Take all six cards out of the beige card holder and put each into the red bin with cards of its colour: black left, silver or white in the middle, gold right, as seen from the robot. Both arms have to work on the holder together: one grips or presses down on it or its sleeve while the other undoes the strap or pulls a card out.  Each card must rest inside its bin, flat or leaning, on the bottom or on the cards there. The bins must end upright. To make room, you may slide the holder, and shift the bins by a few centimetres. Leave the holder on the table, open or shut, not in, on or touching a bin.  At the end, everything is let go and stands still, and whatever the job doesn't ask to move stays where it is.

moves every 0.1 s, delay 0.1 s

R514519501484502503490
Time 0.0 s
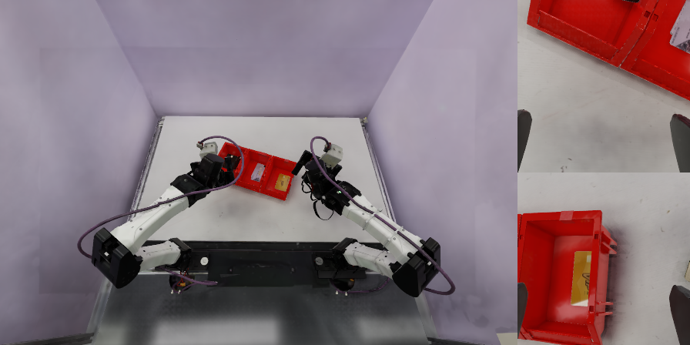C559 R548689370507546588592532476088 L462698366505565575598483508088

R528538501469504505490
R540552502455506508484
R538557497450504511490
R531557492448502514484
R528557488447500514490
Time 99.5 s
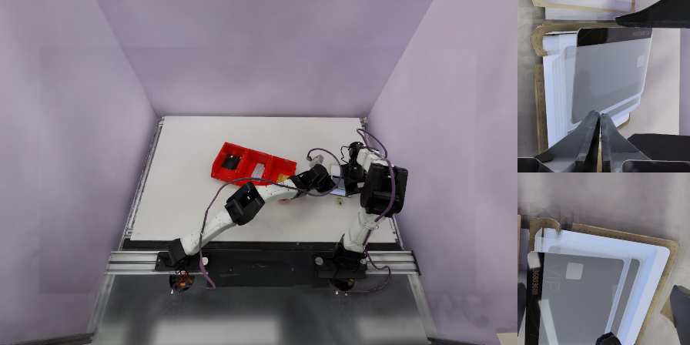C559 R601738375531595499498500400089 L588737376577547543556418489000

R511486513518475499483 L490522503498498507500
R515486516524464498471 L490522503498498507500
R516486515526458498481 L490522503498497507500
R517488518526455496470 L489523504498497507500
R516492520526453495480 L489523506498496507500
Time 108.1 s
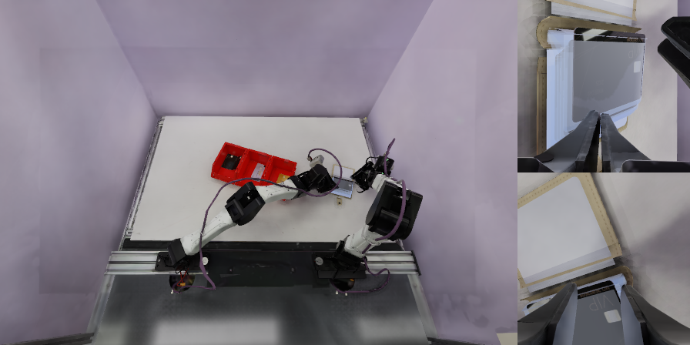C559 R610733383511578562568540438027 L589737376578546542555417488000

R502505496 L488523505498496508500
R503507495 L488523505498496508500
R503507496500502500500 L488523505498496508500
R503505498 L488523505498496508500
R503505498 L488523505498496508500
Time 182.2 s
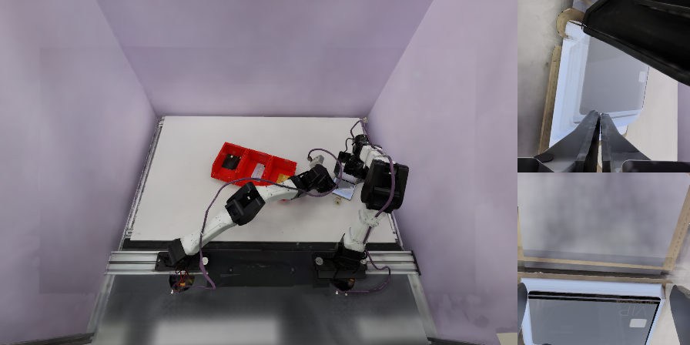C559 R604738386513596523593496464089 L589737376578546542555417489000

R495495500501503504500 L489514505498497507500
R493496501501502504500 L489513505498497507500
R493495501502502504500 L489513505499497507500
R493495501502502504500 L489513505499497507500
R493496501501502504500 L489513505499497507500
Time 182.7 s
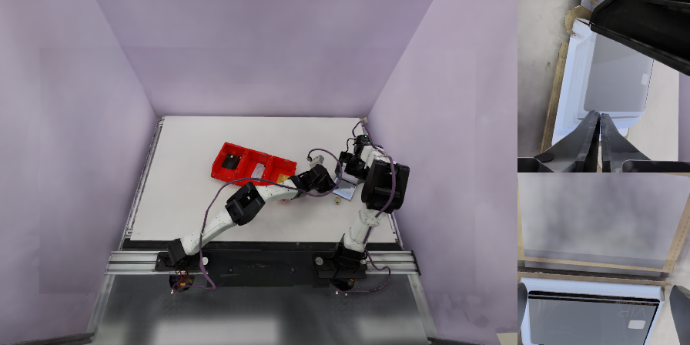C559 R605738385514596523592496462089 L589737376578547542556418489000

R493496501501501504500 L489513505499497507500
R493496502501500503500 L489513505499497507500
R493496502501499503500 L489513505499497507500
R493497502501499503500 L489513505499497507500
R494498503501498503500 L489513505499497507500
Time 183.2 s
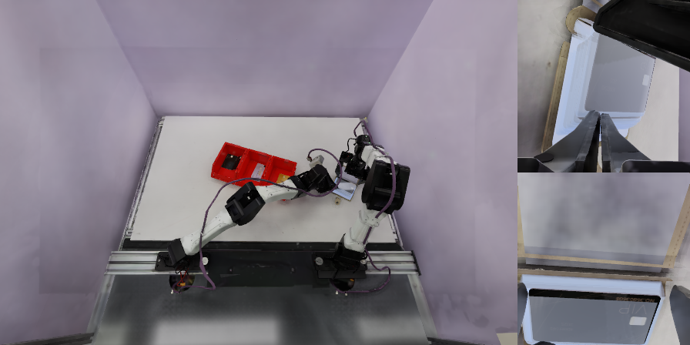C559 R605737385514597522591497459089 L589737376578547542556418489000

R494499504502498502500 L489512505499497507500
R495500506503498502500 L489512505499497507500
R496500507503498502500 L489513505499497507500
R497500507503499501500 L489513505499497507500
R498500506 L489513505499497507500
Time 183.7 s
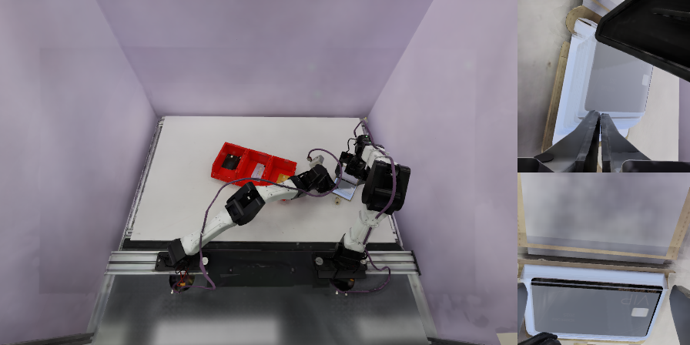C559 R604736384512597522591498460089 L589737376578547542556418489000

R500500506 L489512505499497507500
R501500505 L489512505499497507500
R500500503 L489513505499497507500
L489513505499497507500
L489512505499497507500
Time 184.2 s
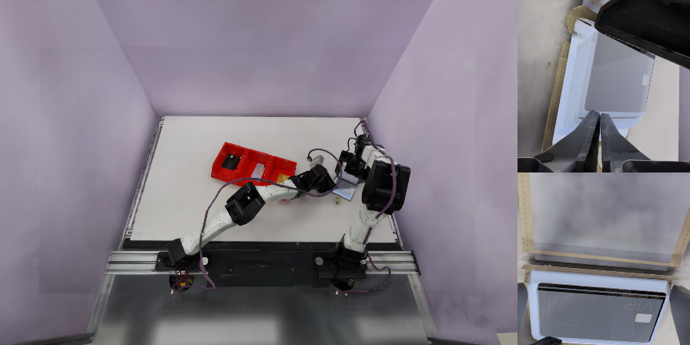C559 R604736385511596524592499460089 L588737376578547542556418489000

L489513505499497507500
L489513505499497507500
L489513505499497507500
R500501498500501500482 L489513505499497507500
R500501497501502500482 L489512505499497507500
R500501497501503500470 L490513505499497507500
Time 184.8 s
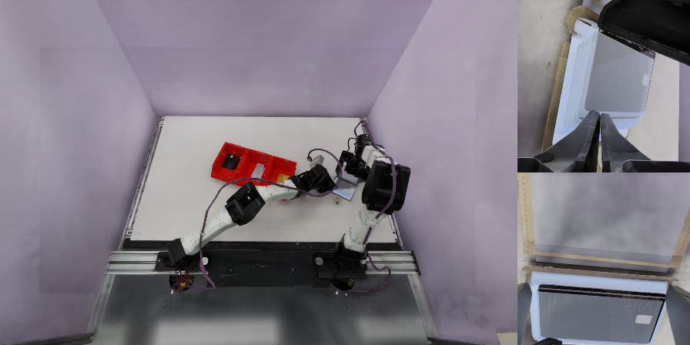C559 R604736386511596525592499460077 L588737376578547542556418489000

R500501495502505499482 L489512505499497507500
R500501495502506499470 L489512505499497507500
R500502494502506499481 L490512505499497507500
R501502495502507499469 L489513505499497507500
R501503495502507499481 L489513505499497507500
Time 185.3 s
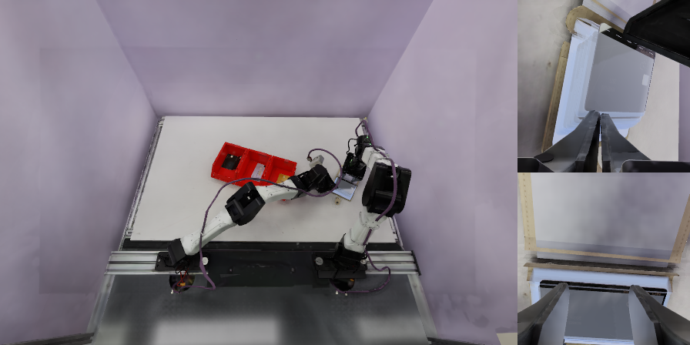C559 R603735385513595527590500457034 L588737376578547542556418489000

R501503495502507499470 L489513505499497507500
R501503495501507499482 L489512505499497507500
R502502496501506499490 L489513505499497507500
R502503497500505499500 L489513505499497507500
R502503496500504499500 L489512505499497507500
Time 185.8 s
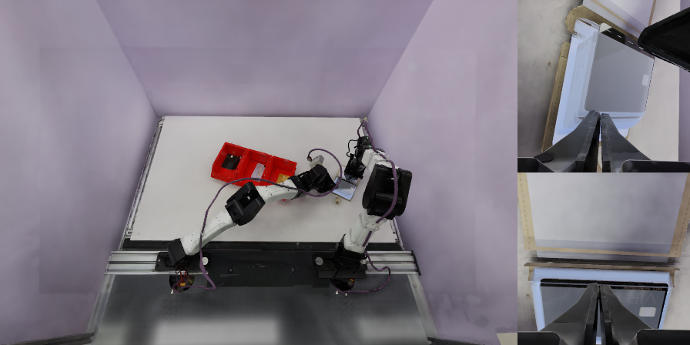C559 R603735385514595529588501453000 L588737376578547542556418489000

R501504496499503499500 L489513505499497507500
R501504495 L490513505499497507500
R501503496 L489513505499497507500
R501502497 L490512505499497507500
L489513505499497507500
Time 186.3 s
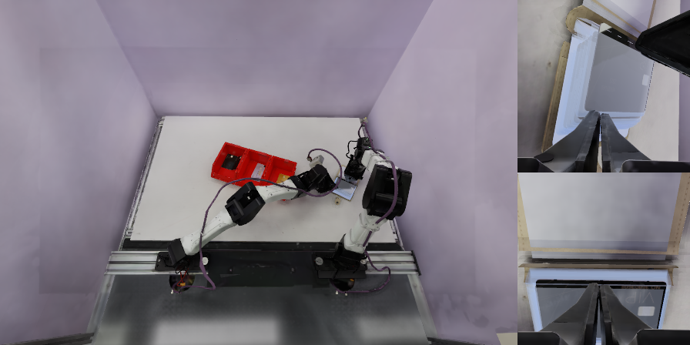C559 R604736384515595529587501451000 L588737376578547542556418489000

L489512505499497507500
L490513505499497507500
L489513505499497507500
R499502500 L489513505499497507500
R499504499499500501500 L489513505499497507500
R499506499 L490513505499497507500
R499507500498500501500 L490512505499497507500
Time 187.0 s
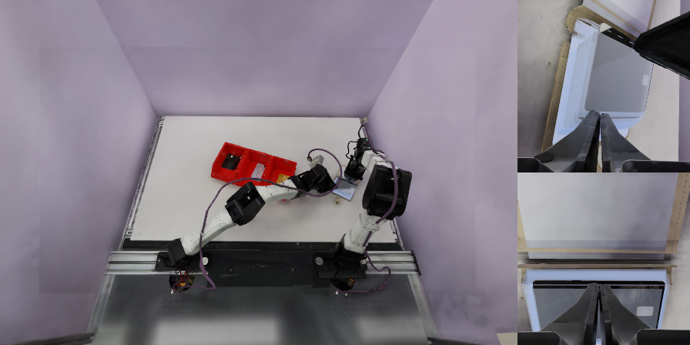C559 R604736383516595528587500450000 L588737376578547542556418489000

R499509500497500502500 L489512505499497507500
R499511499497499502500 L489512505499497507500
R499512500496499502500 L489513505499497507500
R499514499496499502500 L489513505499497507500
R499514500496499502500 L490512505499497506500
R499513500496499502500 L490512505499497506500
R499511500497499502500 L490513505499497507500
R499510500497499502500 L490513505499497507500
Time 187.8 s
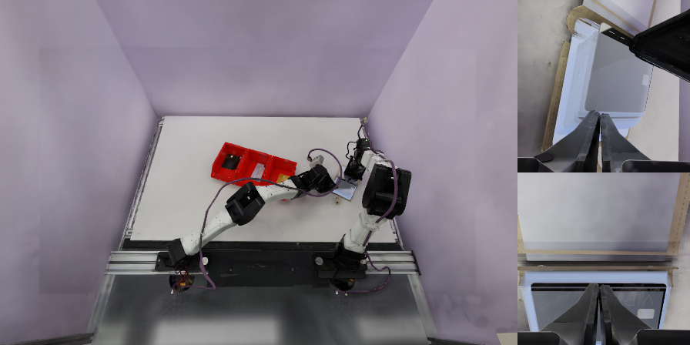C559 R604737383516595528587500450000 L588737376578547542556418489000

R499510501497499502500 L489512505499497507500
R499510501497499502500 L490512505499497507500
R499510500497499502500 L490513505499497506500
R499509500498500502500 L490513505499497506500
R499509500 L490512505499497506500
R499509500 L490512505499497506500
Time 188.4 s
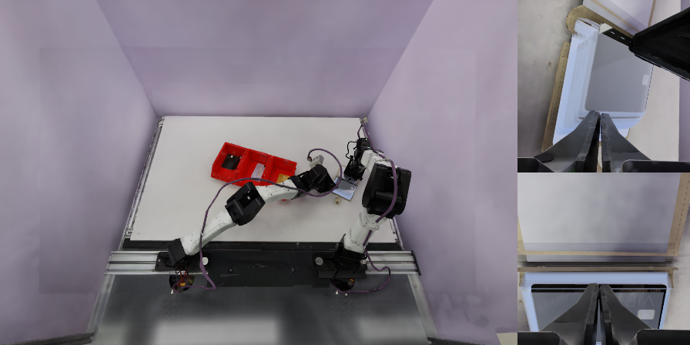C559 R604737383516595527587500450000 L588737376577547542556418489000

R500509500 L490513505499497507500
R500509501 L490512505499497506500
R500510501 L489513505499497506500
R500510502 L490512505499497506500
R501510502 L490512505499497506500
R501510503 L490512505499497506500
R501510503 L490512505499497506500
R501510503 L490513505499497507500
R501510503 L490512505499497506500
R501510502 L490512505499497506500
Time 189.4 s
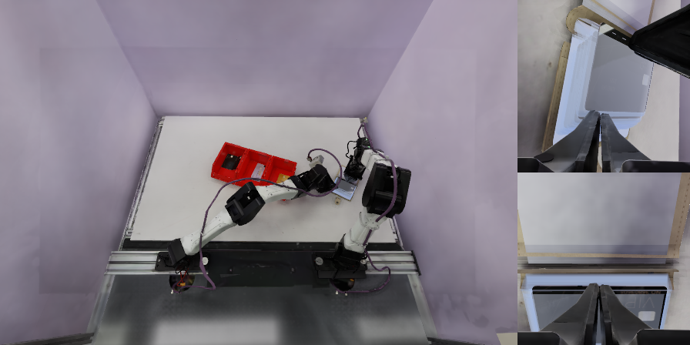C559 R604737384515595526587500450000 L588737376577547542556418489000

R501510502 L490512505499497506500
R501510502 L490512505499497506500
R501510502 L490513505499497506500
R500510502 L490513505499497506500
R500510501 L490513505499497506500
R500510501 L490513504499497506500
R501510502 L490512505499497506500
R501510502 L490513505498497506500
R502510502 L490512504499497506500
R502510502 L490512505499497506500
R502510503 L490512504498497506500
R501510503 L490513505498497506500
R501510503 L490512504499497506500
R501511503 L490512504499497506500
R501511502 L490513504498497506500
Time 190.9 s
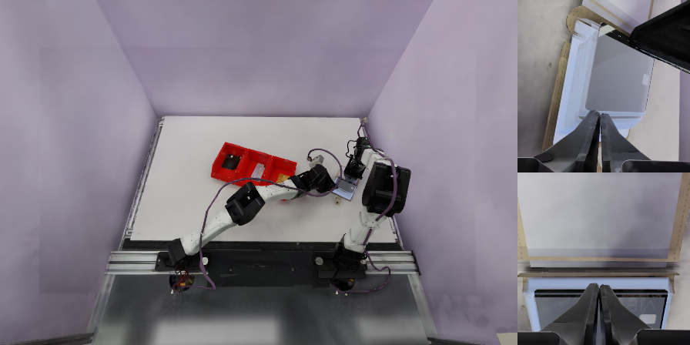C559 R604738385515595527587500450000 L588737376577547543556418489000

R501511502 L490513505498497506500
R501510502 L490512504498497506500
R501510502 L490512504499497506500
R501510502 L490512504499497506500
R501511501 L490513504498497506500
R501511501 L490513504498497506500
R501510501 L490512504499497506500
R500511500 L490513504498497506500
R500512499498499502500 L490513504498497506500
R500513498498499502500 L490513504498497506500
R499513497497499502500 L490512504499497506500
R499514496497499502500 L490512504498497506500
R498515495497499503500 L490512504498497506500
R499518494496499503500 L490512504498497506500
R498520494495499503500 L490513504498497506500
R498522494495499503500 L490513504498497506500
R498524494494499504500 L490513504498497506500
R498526494494499504500 L490512504498497506500
R498528494493499504500 L490512504498497506500
R498528494494499504500 L490513504498497506500
R498528494494499504500 L490512504498497506500
R498528493494499504500 L490513504498497506500
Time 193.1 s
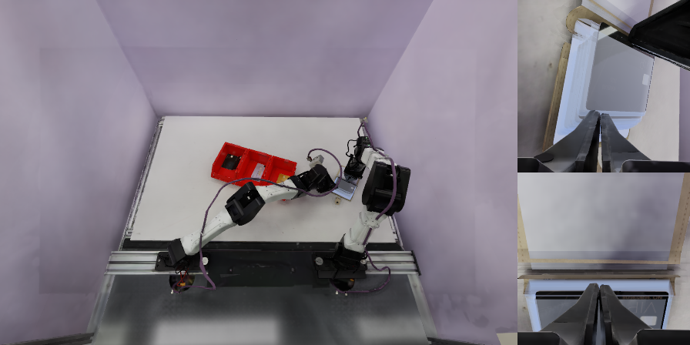C559 R604738385515596526587500450000 L588737376577547543556418489000

R498528493494499504500 L490512504498497506500
R498528493495499503500 L490513504498497506500
R498528493495499503500 L490513504498497506500
R498528493495499503500 L490512504498497506500
R498528493495499503500 L490512504498497506500
R498522494496499503500 L490513504498497506500
R498517494497499502500 L490512504498497506500
R498512495498499502500 L490512504498497506500
R498506496499499501500 L490512504498497506500
R498502496500499500500 L490514504498497506500
R499498496 L490516504498497506500
R500497496501500500500 L490516505498497506500
R500494497501500499514 L490518505498497506500
R500491497501499499509 L490519505499497506500
R500491497501499499508 L490519505498497506500
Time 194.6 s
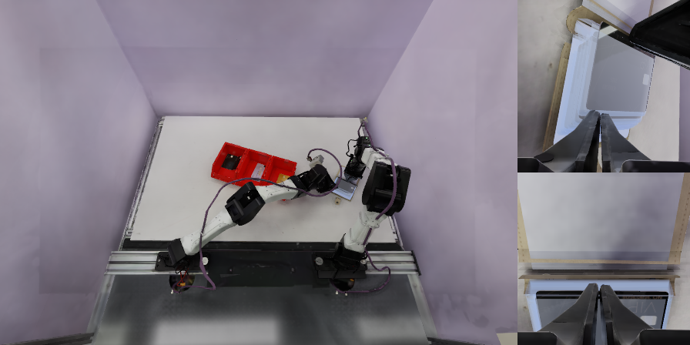C559 R604737385515595526587500450006 L588737376577547543556418489000

R500492497500499499518 L491521505498497506500
R500492498500499498520 L491523505498497506500
R500492498499499498535 L491524505499497506500
R500492498498498497521 L491526506498497506500
R500493499498498497534 L491526506498497506500
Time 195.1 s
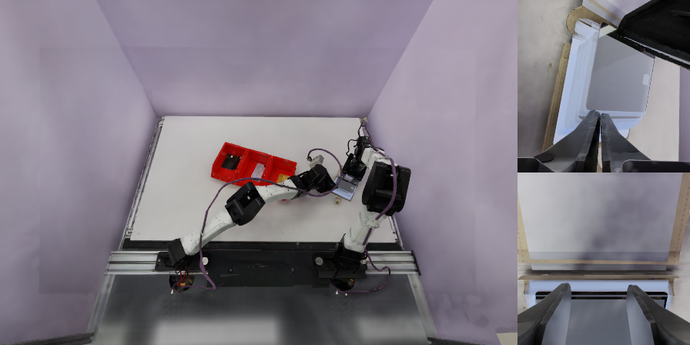C559 R604737385515595526587500450041 L588737376577547543556418489000

R500493500498497497521 L490527505498497507500
R500493502498497498534 L490526505498497507500
R501494502497497498521 L490526505498497507500
R501495502498498498514 L490526505498497507500
R500497500497498498500 L490526505498497507500
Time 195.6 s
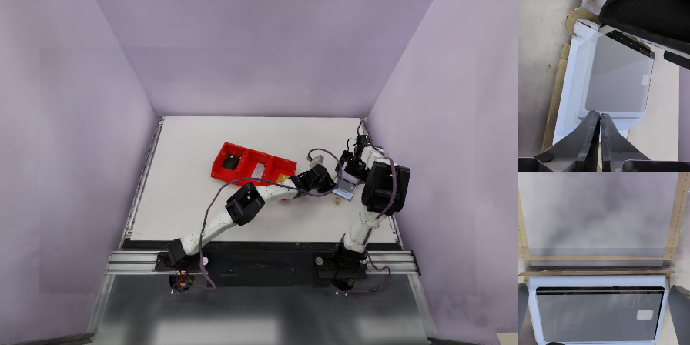C559 R605736386517595525587498451087 L589737376577547543556418489000

R499501498497498499500 L490526505498497507500
R499501498497498499500 L490526505498497507500
L490526505498497507500
L490526505498497507500
L490526505498497507500
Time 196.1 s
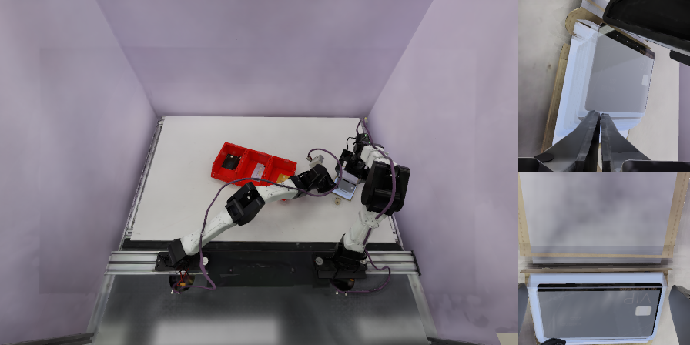C559 R604735385518596524588496452088 L589737376577547543556418489000

L490526505498497507500
L490526505498497507500
L490526505498497507500
L490526505498497507500
R501500501 L490526505498497507500
R501501501 L490526505498497507500
R501502501 L490526505498497507500
R502503500 L490526505498497507500
R502502500 L490526505498497507500
R502502501 L490526505498497507500
R502502501 L490526505498497507500
R502502501 L490526505498497507500
R501501501 L490526505498497507500
R502501501 L490526505498497507500
L490526505498497507500
L490526505498497507500
L490526505498497507500
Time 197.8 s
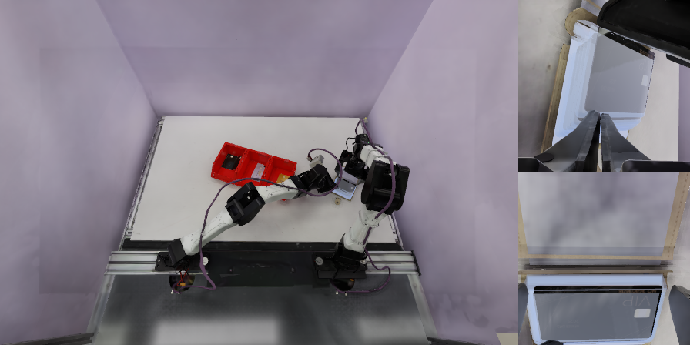C559 R604736385518596523588495453088 L589737376577547543556418489000

L490526505498497507500
L490526505498497507500
R499501498 L490526505498497507500
R499501498 L490526505498497507500
R499501498 L490526505498497507500
R499501498 L490526505498497507500
R499501498 L490526505498497507500
R499501498 L490526505498497507500
R499501498 L490526505498497507500
R499501498 L490526505498497507500
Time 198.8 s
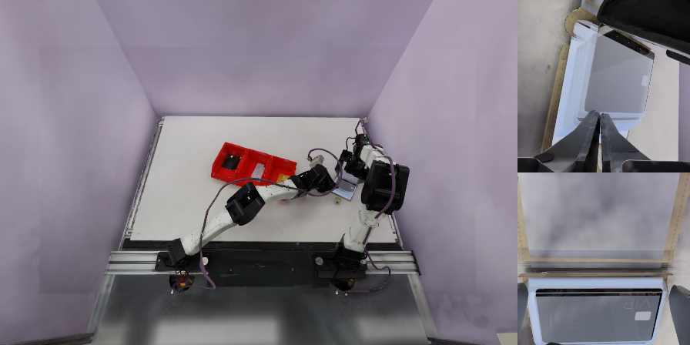C559 R605736386518596523588495453088 L589737376577547543556418489000

L490526505498497507500
L490526505498497507500
L490526505498497507500
L490526505498497506500
R500500500500500501500 L490526505498497506500
R501500500 L490526505498497507500
R501500499 L489527505498497507500
R501501499 L489527505498497507500
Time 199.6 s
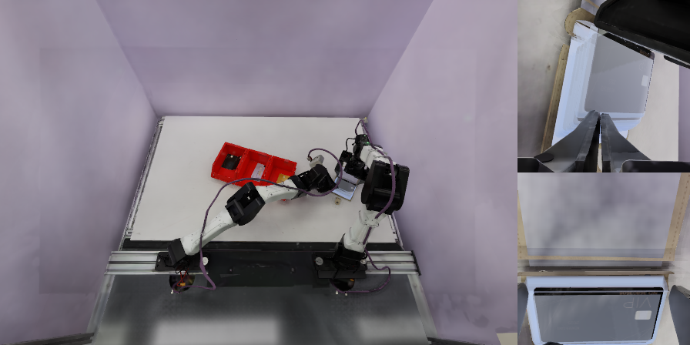C559 R604736385517596523588495453088 L589737376577547543556418489000

L490526505498497507500
L489526505498497507500
L490526505498497507500
L490526505498497507500
L490526505498497506500
L490526505498497507500
L490526505498497507500
L489526505498497507500
R500501500499500500500 L490526505498497506500
R501502500 L490526505498497507500
R501503500 L489526505498497507500
R501503500 L489527505498497507500
R501504501498500501500 L490526505498497507500
R501504501 L490526505498497507500
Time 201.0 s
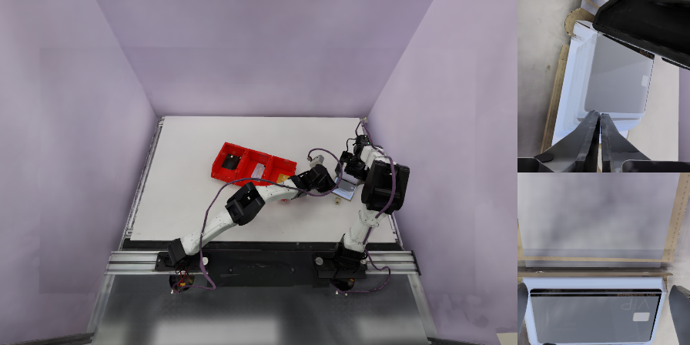C559 R605737385517596522588496453088 L589737376577547543556418489000

R501504501 L490526505498497506500
R501503501 L490526505498497507500
R501503501 L490526505498497507500
R501503501 L489526505498497507500
R501503501 L490526505498497506500
R501502501 L490526505498497506500
R501502500 L489526505498497507500
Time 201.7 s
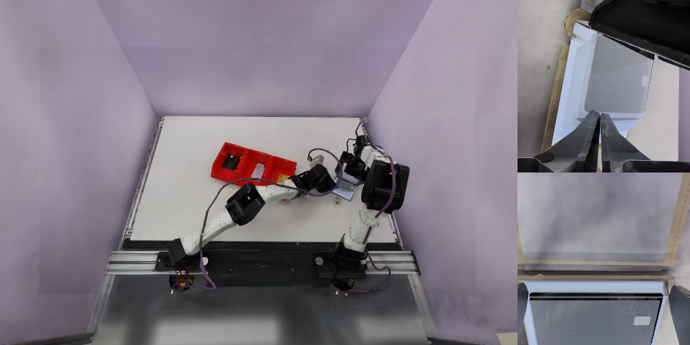C559 R605738385516596522588496453088 L589737376577547543556418489000

L489527504498497507500
L489527504498497507500
L489527505498497507500
L489527504498497507500
L489527504498497507500
L489527504498497507500
L489527504498497507500
L489527504498497507500
L489527504498497507500
L489528504498497507500
L489528504498497507500
L489528504498497507500
R501499498 L489527504498497507500
R503499498 L489528504498497507500
R505499497 L489528504498497507500
R506499497 L489528504498497507500
R506499497 L489528504498497507500
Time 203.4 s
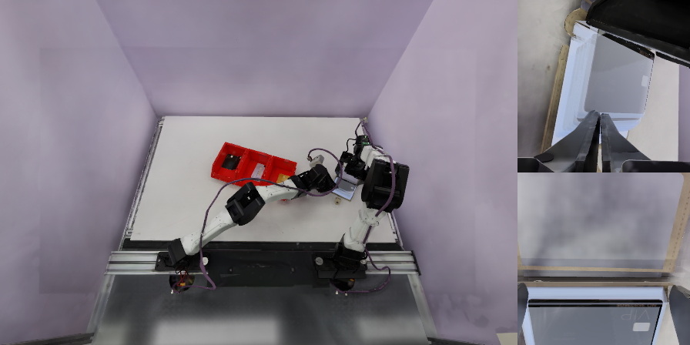C559 R605739385516596522589496454088 L589737376577547543556418489000

R506499497 L489528504498497507500
R506499497 L489528504498497507500
R506499497 L489528504498497507500
R506498497 L489528504498497507500
R505497497 L489528504498497507500
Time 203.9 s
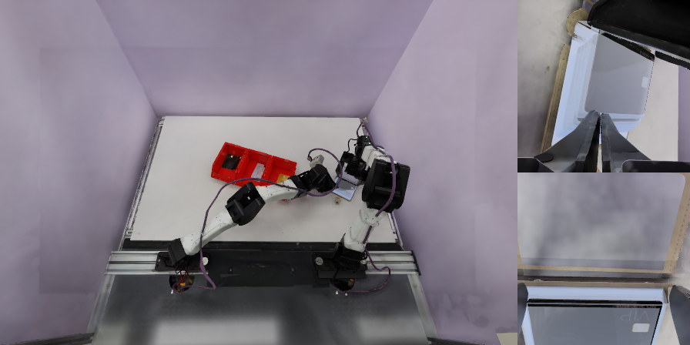C559 R606739385514597522588497453088 L589737376578546543556418489000

R505496497 L488528504498497508500
R504495497 L488528504498497508500
R504494497500501498500 L488528504498497508500
R504494497500501499500 L489527504498497507500
R504493496501502500500 L489527504498497507500
R503493496501503501500 L489526504498497507500
R502493496502504501500 L489526504498497507500
R501492496502504501500 L489527504498497507500
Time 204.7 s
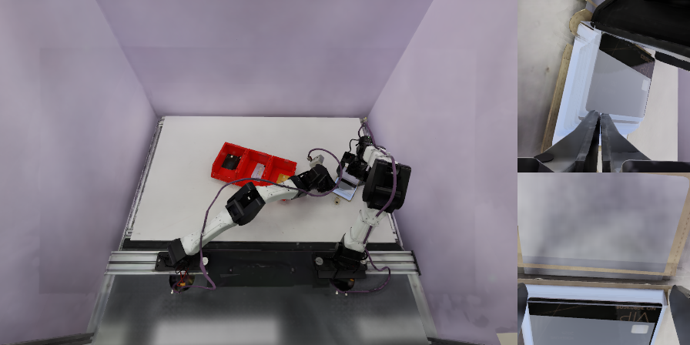C559 R606739385513597521588499452088 L589737377578546543555417489000

R501492496502504500500 L489527504498498507500
R500492497502503500500 L489527504498498507500
R499493497502502500491 L489526504498498507500
R499493497502501500491 L488526503498498508500
R499493497501501499493 L488526503498498508500
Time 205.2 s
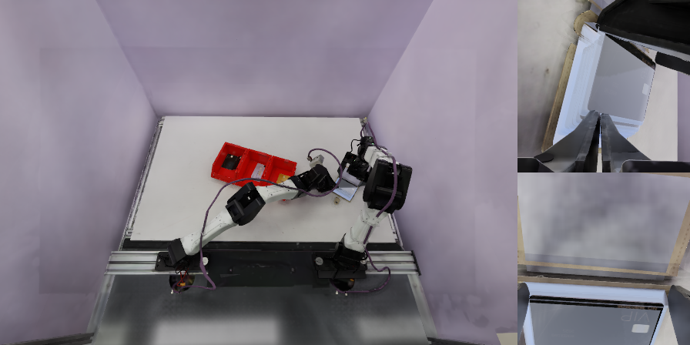C559 R607738384512597521586500449083 L589737377578546543555417488000

R499494498 L488527503497498508500
R499497499 L488526503497498508500
R499500502 L488526503497498508500
R498500506 L488526503497498508500
R500499508504500500500 L488526503497498508500
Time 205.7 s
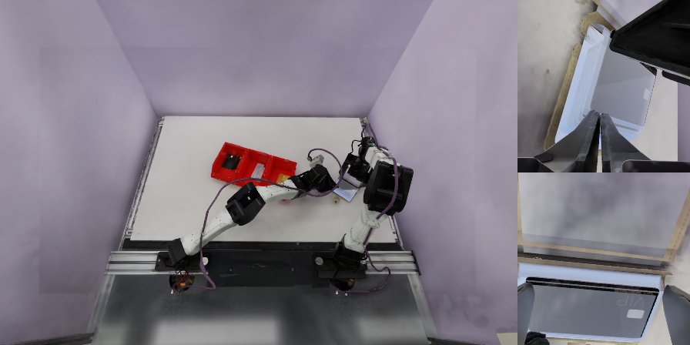C559 R607737381514597519586498448080 L589737377578546543555417488000

R502499507503500500500 L488526503497498508500
R504499505503500500500 L488526503497498508500
R500500500500500500500 L488526503497498508500
L488526503497498508500
L488526503497498508500
L488526503497498508500
L488526503497498508500
L488526503497498508500
L488526503497498508500
L488526503497498508500
L488526503497498508500
L489526503497498508500
L488526503497498508500
L488526503497498508500
R500495501 L488526503497498508500
R500491501 L488526503497498508500
R502489499500500500493 L488526503497498508500
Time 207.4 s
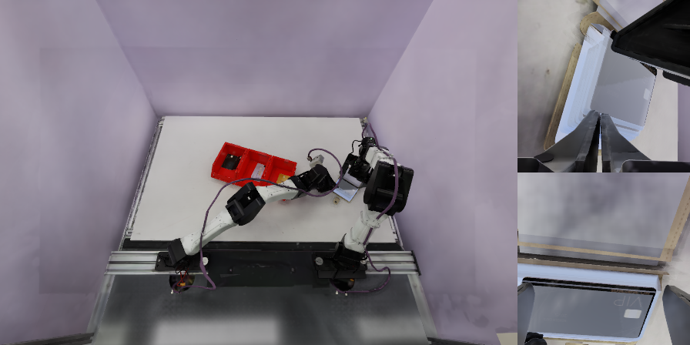C559 R607737381514597518585498448080 L589737377578546543555417488000

R504487498501500500493 L488526503497498508500
R508488498502500500481 L488526503497498508500
R510490497503499500485 L489526503497498507500
R512494494503499500475 L488526503497498508500
R511498492502498501484 L488526503497498508500
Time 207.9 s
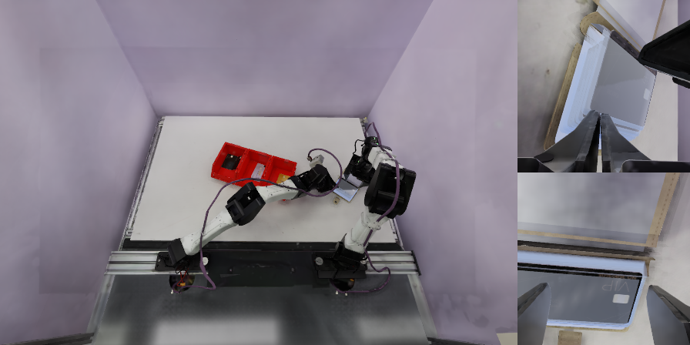C559 R609734379514597519585498447057 L589737377578546543555417488000

R509501491502497501475 L488526503497498508500
R509501494503497501485 L489526503497498508500
R508501495504497501475 L489526503497498508500
R508500499505497501484 L488526503497498507500
R507499501505497501489 L488526503497498507500
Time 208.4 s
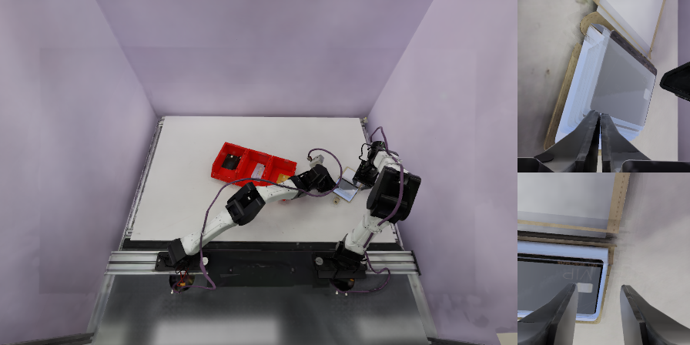C559 R613734373514597518584498446021 L589737377578546543555417488000

R507500502505497500485 L488526503497498508500
R507500502505497500485 L488526503497498507500
R507500501504497500492 L488526503497498507500
R506500503504497501500 L488526503497498507500
R503500506504497501500 L488526503497498508500
